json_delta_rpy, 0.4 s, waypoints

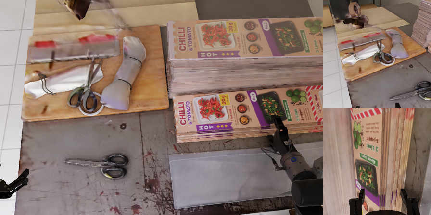R 445 -303 50, 82 -3 -58, -58 1 -82, 70. L 364 425 182, 75 -30 -59, -38 -92 -1, 70. Camera 189 68 898, 39 -4 -92, -10 -99 0

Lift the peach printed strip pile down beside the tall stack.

{"right": {"position": {"x": -29.8, "y": 0.1, "z": 34.8}, "rotation": {"roll": 0.3, "pitch": -10.9, "yaw": 0.1}, "grip": 1.00}}
